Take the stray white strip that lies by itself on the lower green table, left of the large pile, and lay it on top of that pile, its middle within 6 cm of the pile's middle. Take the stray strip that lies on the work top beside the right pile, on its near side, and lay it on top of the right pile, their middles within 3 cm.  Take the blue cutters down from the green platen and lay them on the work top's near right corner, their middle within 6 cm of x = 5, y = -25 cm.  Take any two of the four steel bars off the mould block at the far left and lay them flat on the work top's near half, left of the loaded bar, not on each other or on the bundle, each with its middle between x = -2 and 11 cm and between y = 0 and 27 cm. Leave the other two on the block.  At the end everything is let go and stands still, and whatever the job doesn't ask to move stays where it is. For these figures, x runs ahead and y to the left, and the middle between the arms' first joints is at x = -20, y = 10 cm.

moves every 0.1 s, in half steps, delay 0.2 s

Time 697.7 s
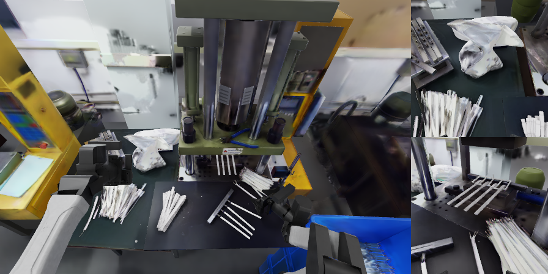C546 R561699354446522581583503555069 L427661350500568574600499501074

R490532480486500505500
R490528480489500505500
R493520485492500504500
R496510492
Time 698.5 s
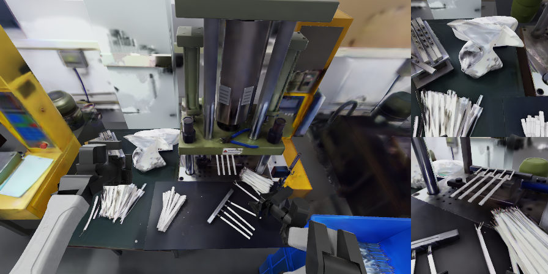C546 R560703351445525580583508555069 L427661350500567574600499501074

R493490527504498498491
R486478554510496497491
R488472565512496497500
R485474575515496496500
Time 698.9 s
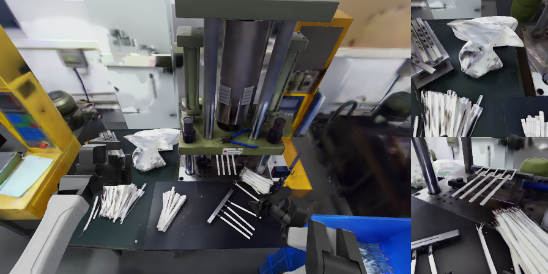C546 R557704352443526578582509557058 L427661350500567574600499501074

R477490570510496497500
R472500559504496498500
R483508537503498500500
R495508524503502500500
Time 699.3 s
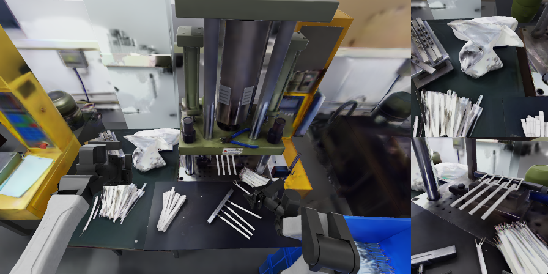C546 R553704361440524577580506560059 L427661350500567574600499501074

R501512513
R499512509500502500500
R498512506497500500500
R498514503
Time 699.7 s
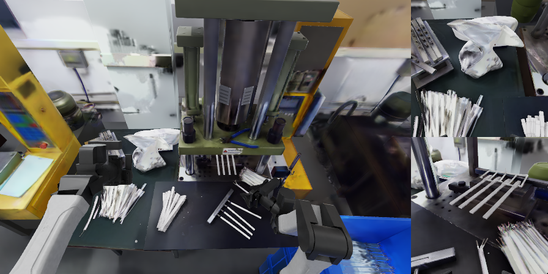C546 R552707363441524577580505560059 L427661350500567574600499501074

R499512502
R497512500499500502500
R497514498
R497512498
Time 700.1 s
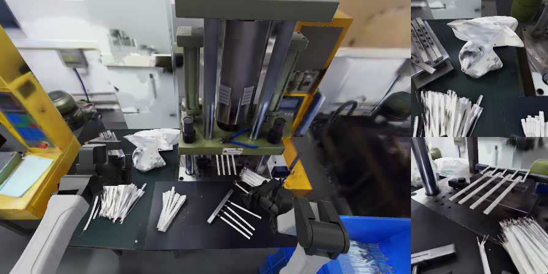C546 R551709363441524577580506560059 L427661350500567574600499501074

R498508499
hold
hold
R502506501
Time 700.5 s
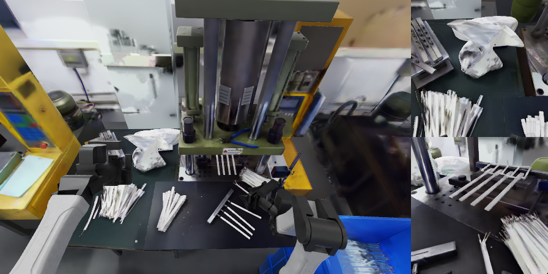C546 R551711362440525576580508560059 L427661350500567574600499501074

R500512503498500499500
R500516500
R500516503
R502516504
R502520501
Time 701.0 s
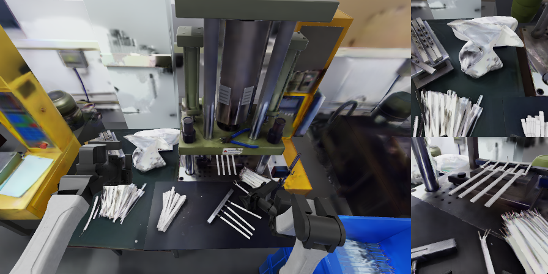C546 R551712362440525576580508560059 L427661350500567574600499501074

R500500500500500500500
R500500500500500500500
R501498498
hold
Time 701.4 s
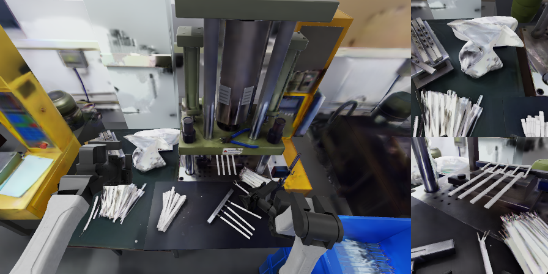C546 R551713363440523577580506560059 L427661350500567574600499501074

hold
R501498498500500500460
R501498498500500500460
R501498498500500500460
R501498498500500500478
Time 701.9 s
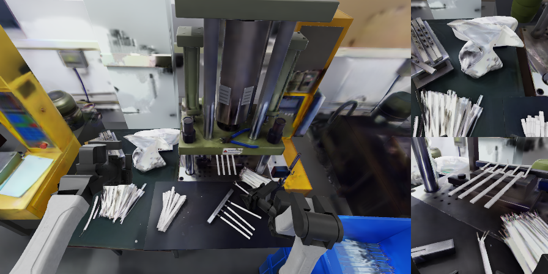C546 R551713363440524577580506560023 L427661350500567574600499501074

R501498498500500500495
R501496498500500500495
R501498498500500500495
hold
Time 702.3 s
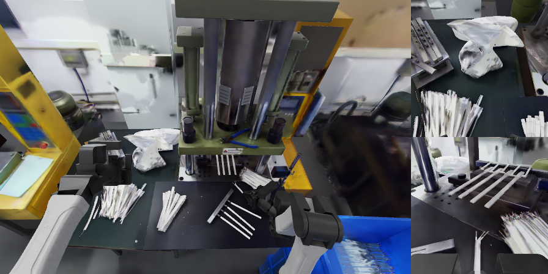C546 R551713363440524577580506560006 L427661350500567574600499501074

hold
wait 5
R498474503508506496495
R496450505516512492495
R494434505518524486495
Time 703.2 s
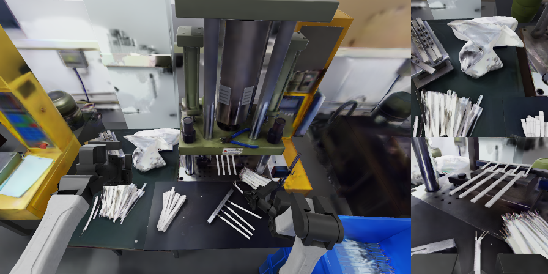C546 R551712362441524577580506560006 L427661350500567574600499501074

R494434505518534481495
R507446507516544477495
R527458514515552476495
R554468541513554475495
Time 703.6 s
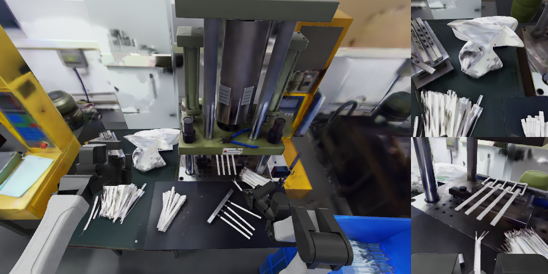C546 R546702360450521584585495552006 L427661350500567574600499501074

R570472563516552475495
R570474570515544476495
R571476576514542473495
R577488571510542473495
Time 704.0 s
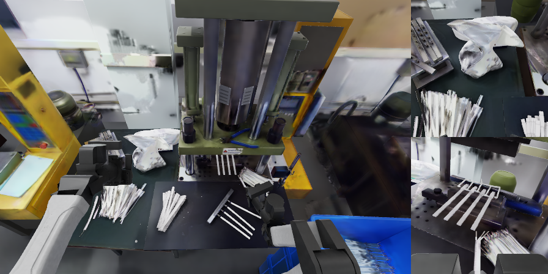C546 R554699365473521594594483530006 L427661350500567574600499501074

R578500563507542470495
R573502560506540472495
R556496548505530479495
R537506537503520485495
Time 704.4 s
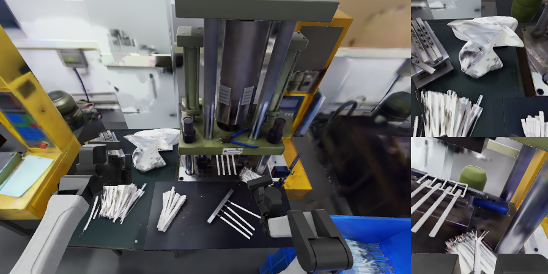C546 R564700373494521597595471512006 L427661350500567574600499501074

R524516528503512490495
R517526525499508492495
R512524524497506493495
R510512524502506494495
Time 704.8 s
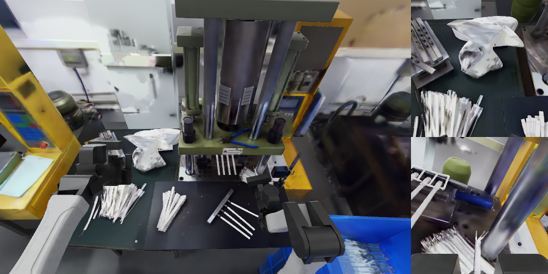C546 R568704375502523597594466506006 L427661350500567574600499501074

R508506526504504495495
R510508524504504495495
R507508525504504495495
R505510524502504494495
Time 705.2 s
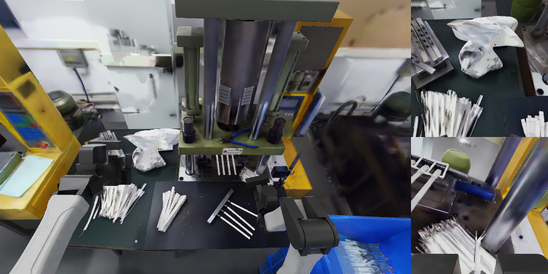C546 R568707375503525597594466506006 L427661350500567574600499501074

R506506522502504494495
R508506520
R507504517
R505504516
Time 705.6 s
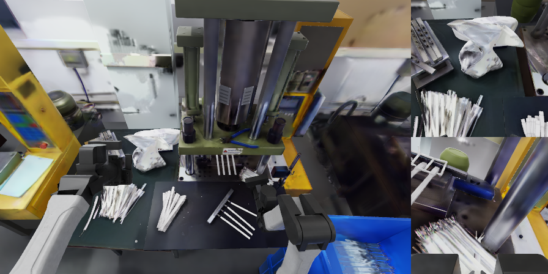C546 R569708376505524597593465504006 L427661350500567574600499501074

R504504515
R504504515
R503502512
R501500508
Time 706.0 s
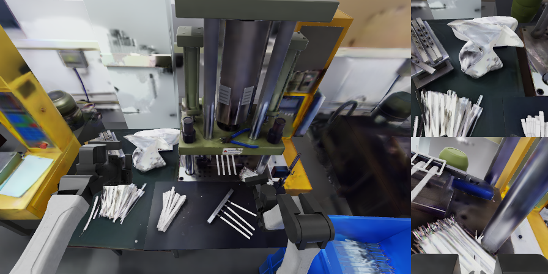C546 R569709377506525597593464504006 L427661350500567574600499501074

R501500506
hold
hold
hold
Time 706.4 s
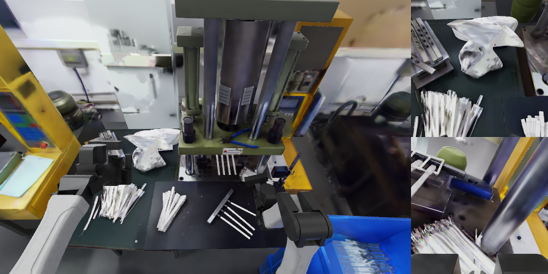C546 R570709378506524597593463503006 L427661350500567574600499501074

hold
R498500499500500503515
R498500499500498503515
R498500499499500502513
R494504498
R497502498
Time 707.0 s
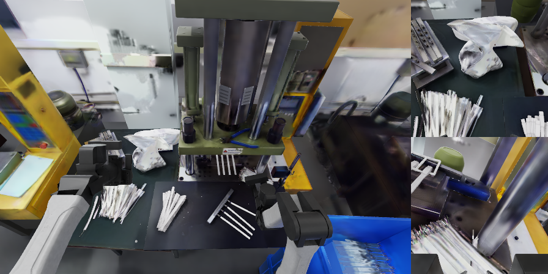C546 R570708378508523597593462502020 L427661350500567574600499501074

hold
hold
hold
hold
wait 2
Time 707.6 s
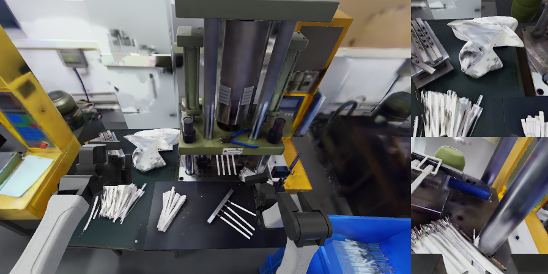C546 R570708378508524597593462502019 L427661350500567574600499501074

hold
R497476483506498502516
R499450467510498503516
R499436437509494501507
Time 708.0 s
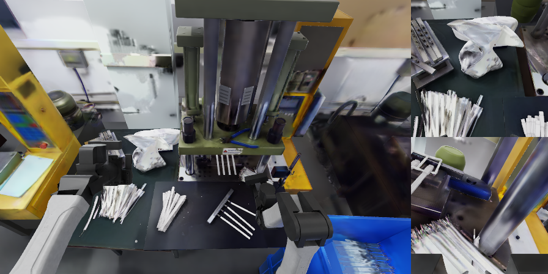C546 R570708378507524597593463502028 L427661350500567574600499501074

R501428420507494500500
R497394436507484500500
R490368459507474500500
R488340479512464501500
